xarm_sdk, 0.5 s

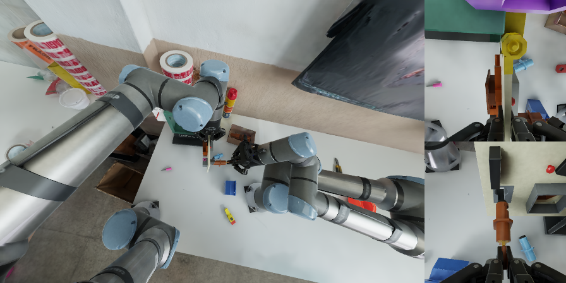R 182 -140 182, 9 57 -82, 99 -14 1, 7. L 274 -49 237, -24 4 -97, -15 -99 0, 8. Camera 69 6 762, 37 -13 -92, -15 -99 7
right.set_servo_cartesian([182.3, -140.0, 181.8, 179.3, -34.9, 82.4])
right.set_gripper_position(70)
left.set_servo_cartesian([274.1, -49.1, 237.0, -179.9, 14.3, -8.8])
left.set_gripper_position(73)

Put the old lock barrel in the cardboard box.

right.set_servo_cartesian([182.7, -152.5, 178.4, 179.0, -30.7, 82.4])
right.set_gripper_position(0)
left.set_servo_cartesian([274.1, -49.1, 237.0, -179.9, 14.3, -8.9])
left.set_gripper_position(0)
